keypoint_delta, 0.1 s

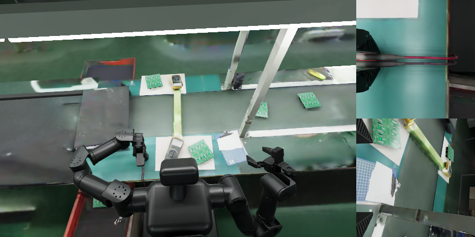R 413 1088 490, -39 56 73, 89 3 45, 108. L -250 1296 533, -1 100 4, -100 0 -7, 25. Camera 1319, -1 83 55, 100 1 0

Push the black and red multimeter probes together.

L500501499525501502475501498
